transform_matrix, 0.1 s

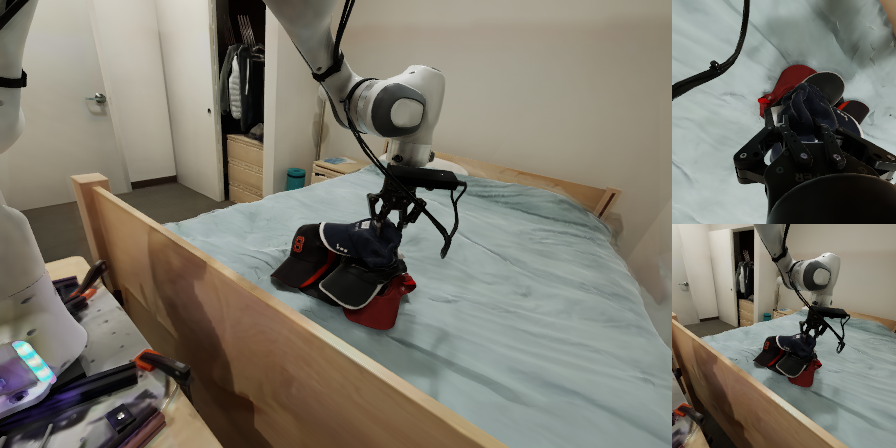R 596 -276 206, 1 -1 -100, -69 72 -1, 43. Camera 30 -496 482, 76 50 -42, 60 -79 14
matrix: -0.723 -0.691 0.008 0.596 -0.691 0.722 -0.012 -0.276 0.002 -0.014 -1.000 0.206; gripper: 0.043

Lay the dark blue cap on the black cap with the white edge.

matrix: -0.717 -0.696 0.022 0.610 -0.697 0.717 -0.021 -0.284 -0.001 -0.030 -1.000 0.198; gripper: 0.003
